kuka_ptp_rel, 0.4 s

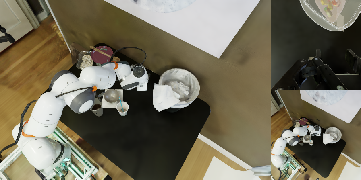R joints -5 44 -3 -97 25 160 68, 747 -107 142, 36 6 -93, 92 -15 35, 49. Camera 164 -451 1291, 38 28 -88, 63 -78 2

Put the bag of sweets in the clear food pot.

PTP_REL {A1 1.67, A2 6.32, A3 -2.47, A4 8.43, A5 -0.01, A6 -5.84, A7 6.34}
GRIP(49.6)
